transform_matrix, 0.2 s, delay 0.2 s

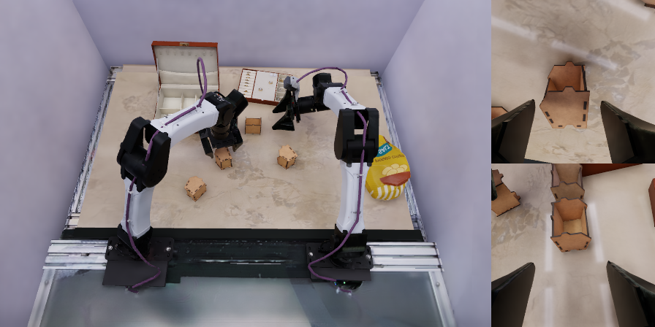R 464 -109 74, -1 96 -29, 98 -5 -19, 79. L 326 72 66, 22 10 -97, 37 -93 -1, 73. Camera -193 -7 960, 47 0 -88, 3 -100 2
right matrix: 0.191 0.982 -0.010 0.464 0.291 -0.047 0.956 -0.109 0.937 -0.185 -0.294 0.074; gripper: 0.079
left matrix: 0.902 0.373 0.215 0.326 0.360 -0.928 0.101 0.072 0.237 -0.013 -0.971 0.066; gripper: 0.073

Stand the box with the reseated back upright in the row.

right matrix: 0.190 0.982 -0.010 0.464 0.291 -0.047 0.956 -0.109 0.938 -0.185 -0.294 0.073; gripper: 0.080
left matrix: 0.902 0.373 0.216 0.325 0.359 -0.928 0.100 0.072 0.238 -0.013 -0.971 0.066; gripper: 0.032
